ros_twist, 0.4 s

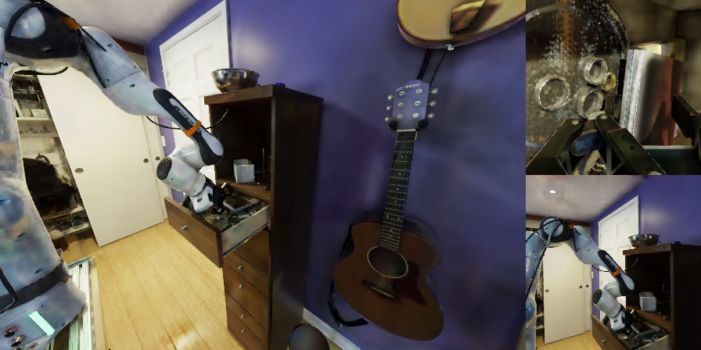R 560 -25 139, 74 11 -66, 66 8 75, 56. Camera 163 -601 489, 69 66 -30, 69 -73 0

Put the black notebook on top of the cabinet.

twist: {linear: {x: -0.001, y: 0.000, z: 0.000}, angular: {x: 0.00, y: 0.02, z: 0.00}}
gripper: {position: 0.016}
